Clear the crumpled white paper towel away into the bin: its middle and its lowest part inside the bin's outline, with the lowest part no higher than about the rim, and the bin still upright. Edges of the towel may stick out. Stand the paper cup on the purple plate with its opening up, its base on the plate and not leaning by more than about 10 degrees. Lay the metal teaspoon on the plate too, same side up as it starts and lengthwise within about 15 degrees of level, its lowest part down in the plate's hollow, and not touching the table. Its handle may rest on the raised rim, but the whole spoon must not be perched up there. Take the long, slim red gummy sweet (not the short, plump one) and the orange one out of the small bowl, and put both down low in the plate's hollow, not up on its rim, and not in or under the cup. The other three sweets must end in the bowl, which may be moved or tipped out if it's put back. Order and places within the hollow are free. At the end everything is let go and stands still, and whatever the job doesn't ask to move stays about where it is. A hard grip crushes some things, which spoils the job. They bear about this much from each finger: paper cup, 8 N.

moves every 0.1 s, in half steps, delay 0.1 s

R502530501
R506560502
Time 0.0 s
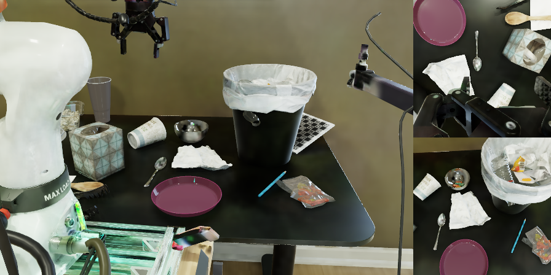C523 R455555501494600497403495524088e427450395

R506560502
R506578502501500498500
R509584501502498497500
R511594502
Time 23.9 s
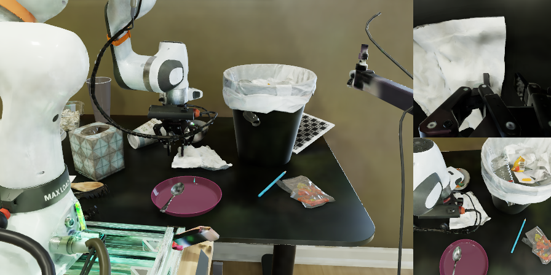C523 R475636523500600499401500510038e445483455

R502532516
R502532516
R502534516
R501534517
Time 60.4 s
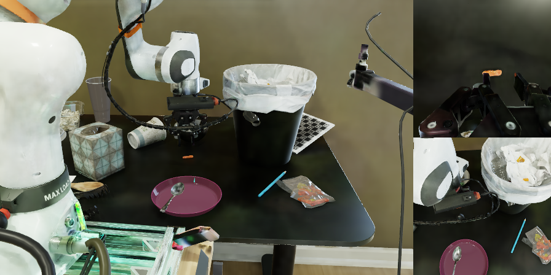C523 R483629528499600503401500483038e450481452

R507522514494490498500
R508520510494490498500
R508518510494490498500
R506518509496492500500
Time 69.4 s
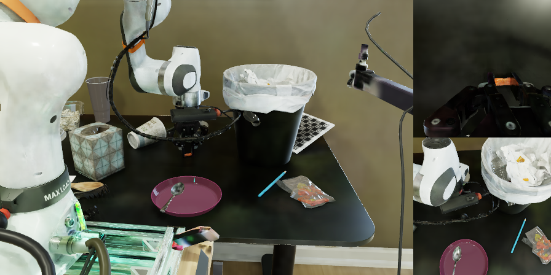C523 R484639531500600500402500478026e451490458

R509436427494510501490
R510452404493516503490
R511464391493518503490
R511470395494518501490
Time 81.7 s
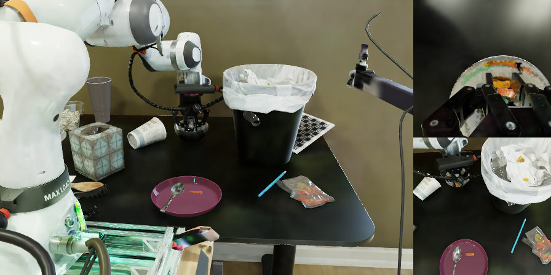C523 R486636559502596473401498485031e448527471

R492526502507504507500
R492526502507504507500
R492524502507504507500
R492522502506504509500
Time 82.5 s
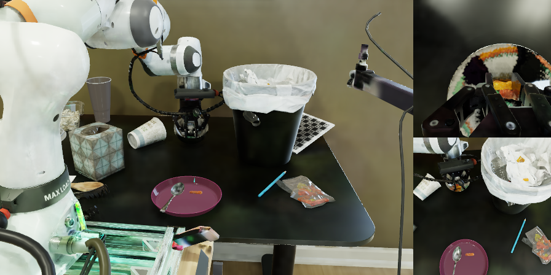C523 R486640558502596473401498485031e449528471

R491514503507504507500
R491514503507504507500
R490514501505502508500
R490514501505502508500
R490514501504502505500
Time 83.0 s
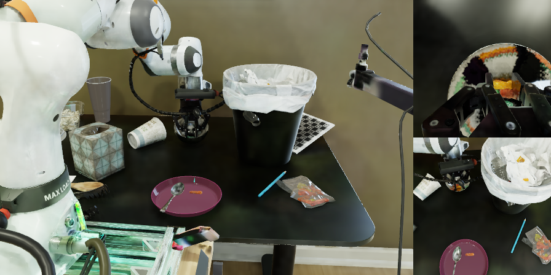C523 R486640558501597474401497486031e449528471

R490514501504502505500
R490516501504502505491
R490518501504502505491
R491518499504502505493
R494516498504502505500
R494516498
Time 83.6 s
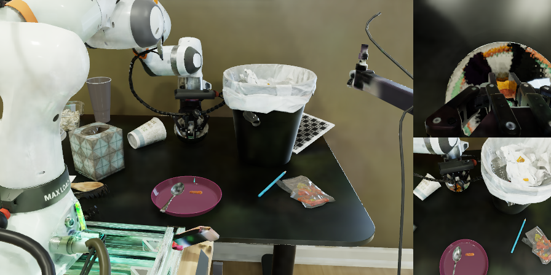C523 R486640559501597474401497486023e449528471

R494516498
R494516498
R494516498
R494516498
R494516498
R494516498
R494516498
R494482498
R494448498
R490412494
R487378487
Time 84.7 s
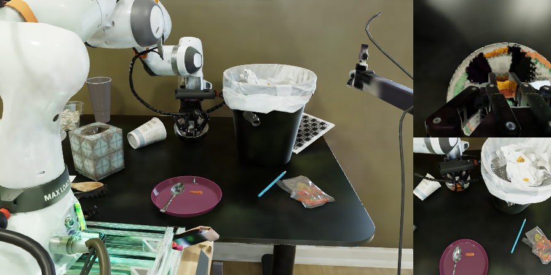C523 R486639559500597475401497486023e449526471

R480378473
R473392457501498506500
R462426433501496506500
R455458419501494506500
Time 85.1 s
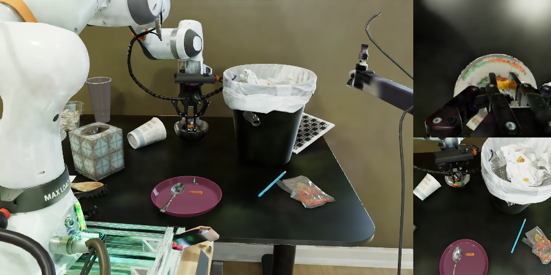C523 R485625559499597477401496487023e448514469

R459478397501494506500
R465486385502492504500
R472484384502492504500
R480478380502490504500
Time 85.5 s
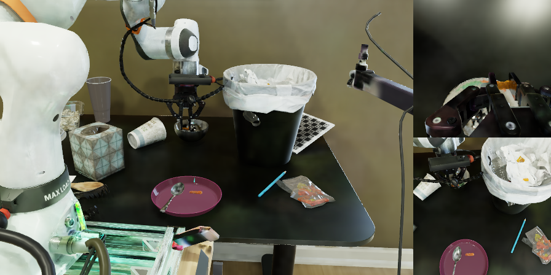C523 R481625548498598478401495487023e447500465

R490474379505488503500
R496472376507488504500
R500470400507490504500
R503470400507490504500
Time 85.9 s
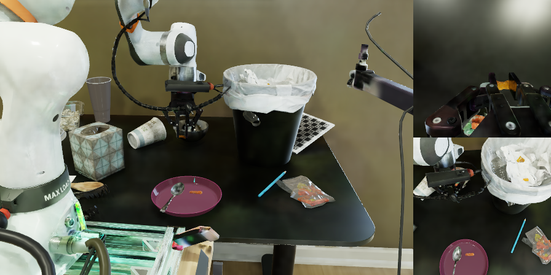C523 R480626534497598479401494485023e446489459

R503470402508488503500
R505472396509488504500
R503474414508488503500
R507472412508488503500
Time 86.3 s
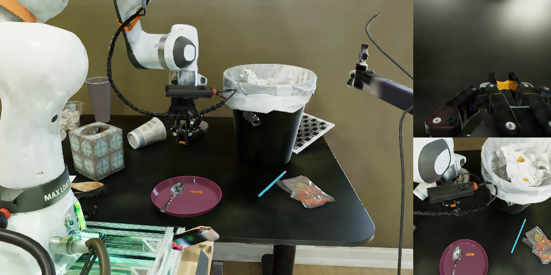C523 R481625521497598481402493482023e447481453

R509472408508488503500
R512472401508488503500
R510474418508490503500
R511474417508490503500
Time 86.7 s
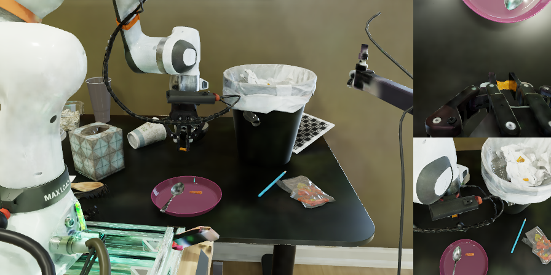C523 R482625509496598483402492480023e448475448

R512474415509488504500
R513476406509488504500
R511474424508490503500
R515476422509490504500
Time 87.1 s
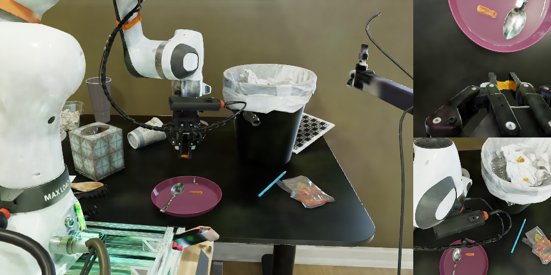C523 R484625497495599484403492477023e449471442

R516478420511490502500
R521480411511488502500
R518480428508490503500
R522484429508492503500
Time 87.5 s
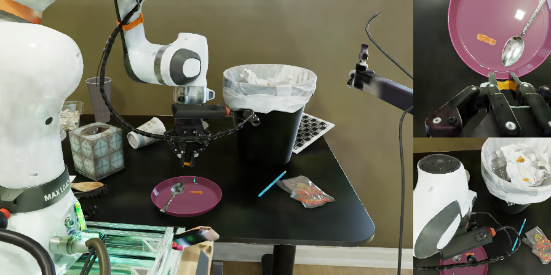C523 R486626485494599486404491475023e451468437

R528488430509492501500
R531490437509492501500
R540498438509492501500
R546504444509490501500
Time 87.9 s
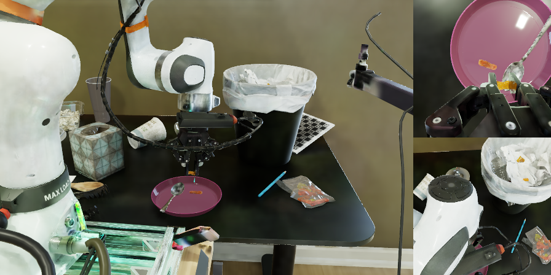C523 R490627475494599488404491473023e453467434

R539500461509492501500
R533512471506492502500
R525522483506492502500
R521530490506492502500
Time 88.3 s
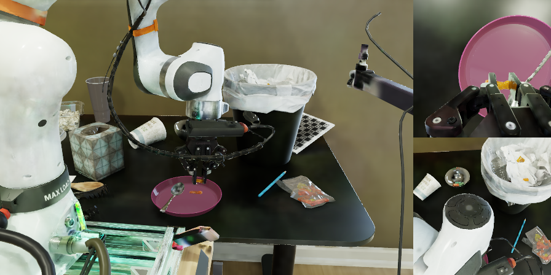C523 R495629468493599490405490472023e456467432

R516526498504494500500
R512526503504494500500
R511522509504494500500
R513520513504494500500
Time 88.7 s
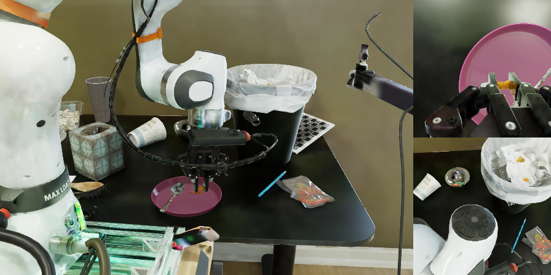C523 R496633465493599490405490471023e459469433

R515520514504494500500
R515520514504494500500
R515520514504494500500
R515520514504494500500
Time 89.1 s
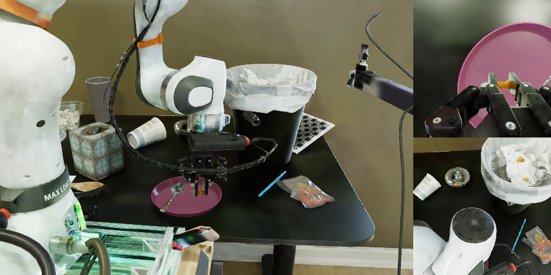C523 R495636465493599490405490471023e461471435

R515514514504496500500
R515508514504496500500
R515504514504496500500
R515500514506494499500
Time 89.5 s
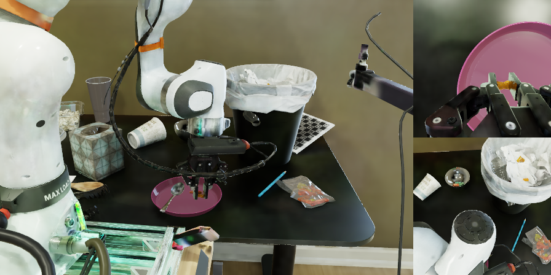C523 R495638465493599490405490471023e462473436

R515498514506494499500
R512498510504496500500
R507500507
R503500502
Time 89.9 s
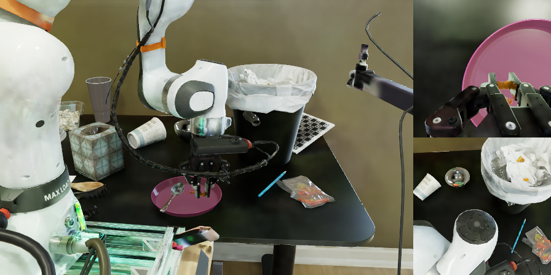C523 R497638467493599492405491469023e463473436

hold
hold
hold
hold
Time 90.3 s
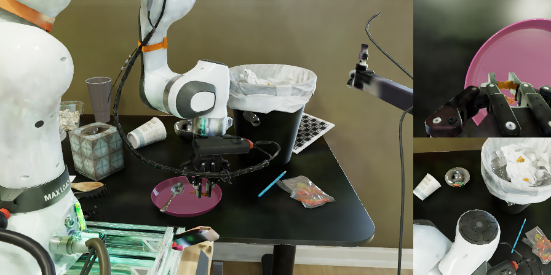C523 R497638467493599492406491469023e463473436

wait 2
R498500499500500500511
R498500499500500500511
R498500499500500500509
hold
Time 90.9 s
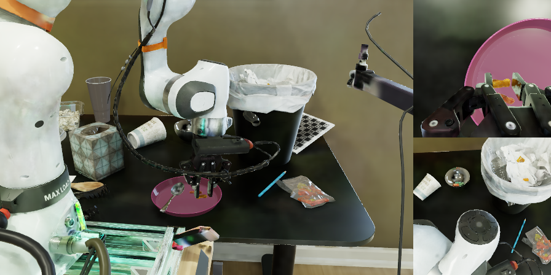C523 R497638467493599492406491468033e463473436

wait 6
R498474499
R497448501
R493436507500496500500
R485430512500492500500
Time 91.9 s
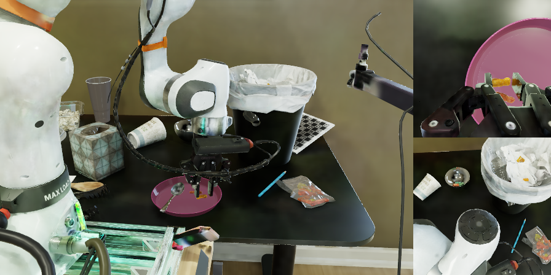C523 R498637467493599492406491468033e463473435

R467438526502480501500
R452452538503466502500
R437466550504456505500
R432476558506450506500
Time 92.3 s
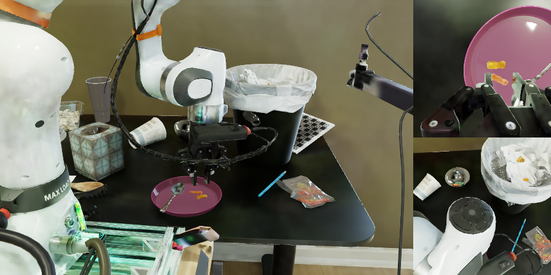C523 R494631473493600495409492460033e459469432

R451482540502460504500
R454482542503460502540
R457484548504456500540
R468484539504464500540
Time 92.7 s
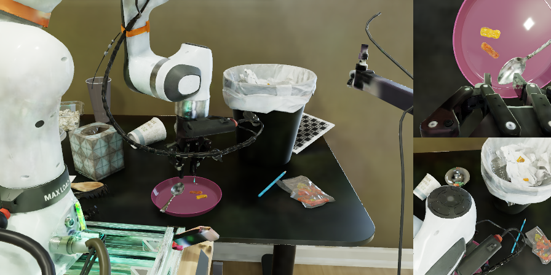C523 R485630481491600497419491442040e457468433

R466482552504462500540
R465482561504458500534
R472484558504462500525
R469484566504462500516
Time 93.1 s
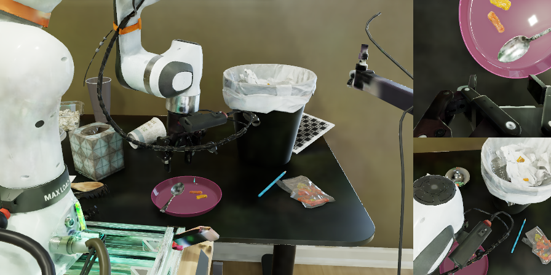C523 R478629488490600499431493428077e456468434

R469486570503460502507
R470488569502462501500
R472490570500458504500
R473492571498452506500
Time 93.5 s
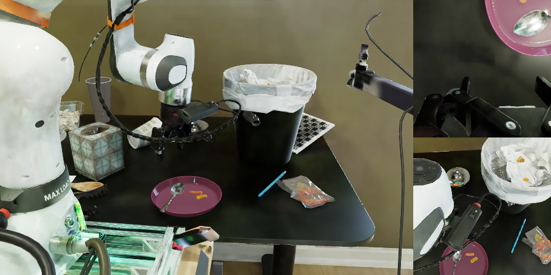C523 R472626498489599501445495417088e455468435

R476490575497446508500
R478490579498444511500
R480490582498444511500
R484490585498444511500
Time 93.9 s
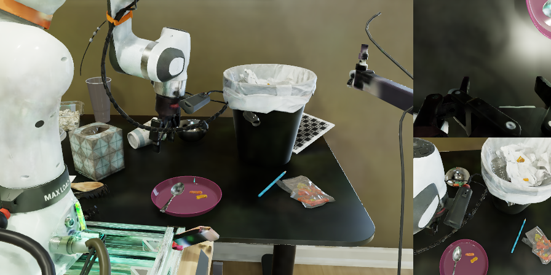C523 R466623509485599499468494406088e455470438

R484488587498442511500
R484488592498442511500
R484488595498444511500
R486488596498444511500
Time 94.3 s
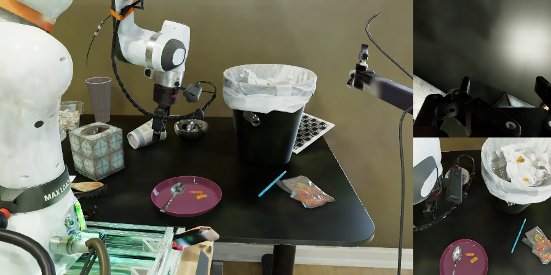C523 R461620521480598495495494400088e458475441

R497496572497460508500
R497496572497460505500
R495496575497456505500
R497498560496464502500
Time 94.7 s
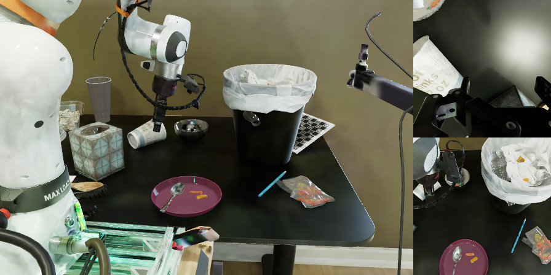C523 R458617532476597491517495402088e460480446

R492494571497460505500
R491494577497456505500
R496496562496464502500
R494496572496462502500
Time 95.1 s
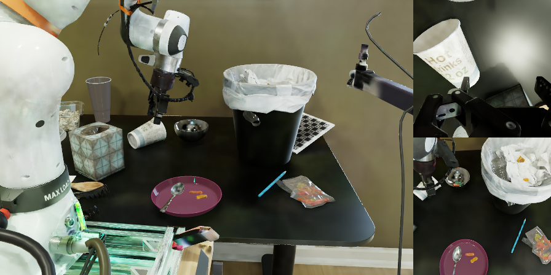C523 R455615542473595487536497407088e461486451

R493496577496458502500
R498500563497464501500
R498502565497464501500
R500504559497466501500
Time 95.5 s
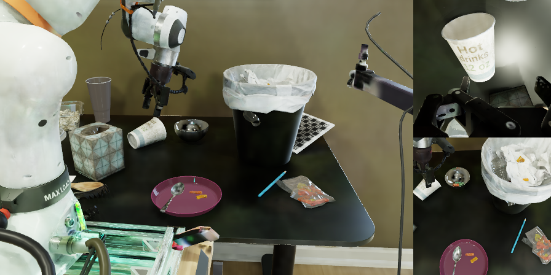C523 R451612551473595483552500415088e460494456

R503504554497468501500
R501512546496474500500
R502522537497478498500
R505532522495486497500
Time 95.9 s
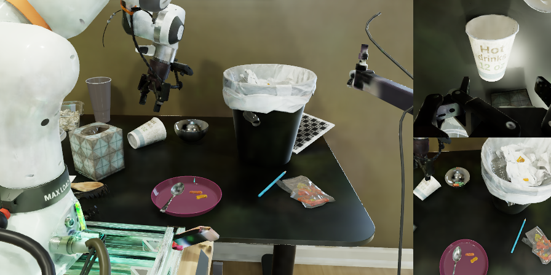C523 R449611558472594480564503423088e458501461

R507536512496490495500
R511534502494494494500
R511530498495496492500
R510526495495496492500
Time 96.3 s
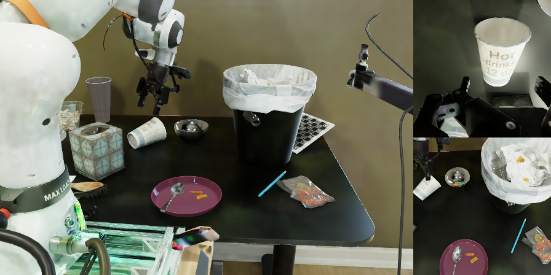C523 R448615560471593479567504426088e457507464

R510526495497496491500
R509522497497496491500
R511518498497498491500
R512516500497498491500
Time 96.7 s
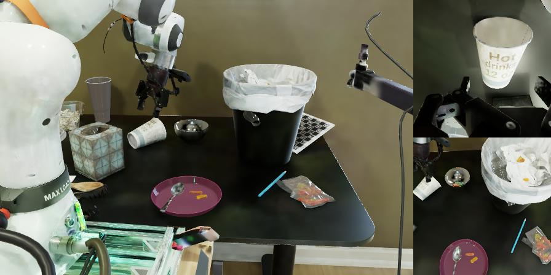C523 R447617560471593478567503426088e457508464

R513512501499498490500
R515512503499498490500
R515512503499498490500
R512510503498498492500
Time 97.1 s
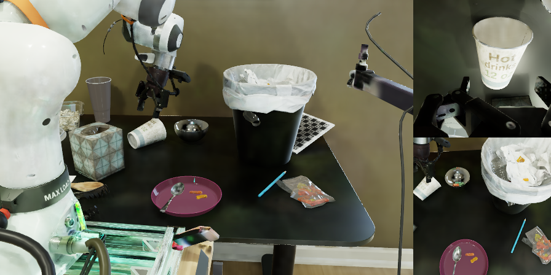C523 R447617559472593477568503427088e457508464

R508508503497500493500
R506506502
R504502498
R502500497
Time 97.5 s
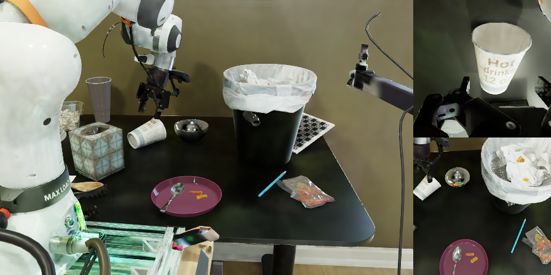C523 R448619560475594477569501428088e456509465

R502496494
R502496494
R500496496
R499498497
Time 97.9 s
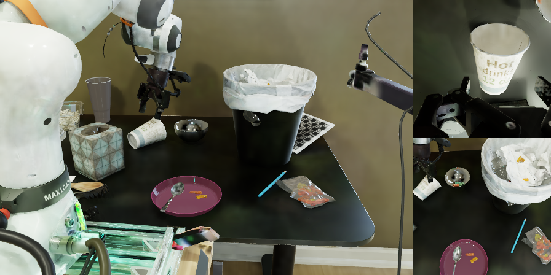C523 R449619560475594476568500427088e456510465

hold
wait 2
R493520496
R488540490502498501500
R484554487
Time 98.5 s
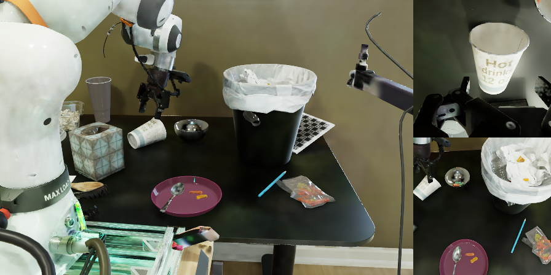C523 R449619559475594476568499427088e456510465

R484560487
R488548492
R490540494
R493534496
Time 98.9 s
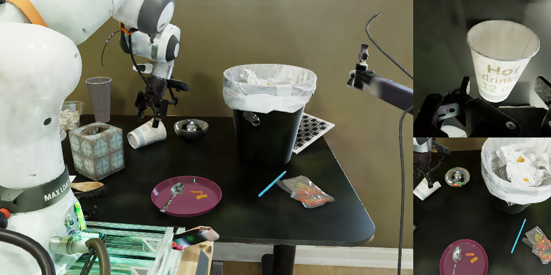C523 R446627557475593474569499427088e456513466

R493530496
R495526497
R495524497
R494524498
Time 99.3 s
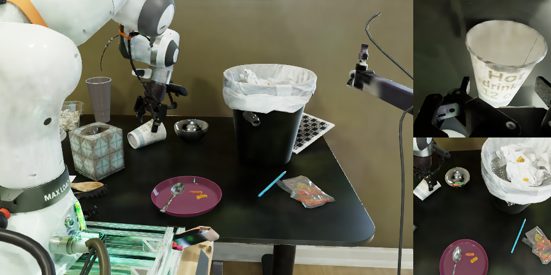C523 R446630556474593475569499427088e456514466

R494524498
R492526497
R495522497
R497518498
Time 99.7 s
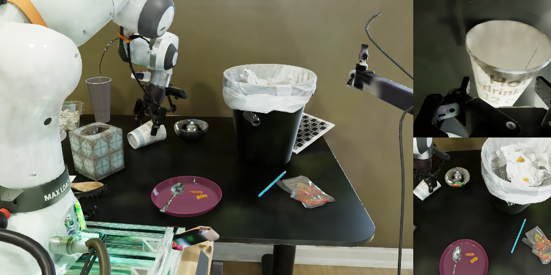C523 R445633556474593475569499428088e456515467

R497512501
R499508502
R499506502
R499506502
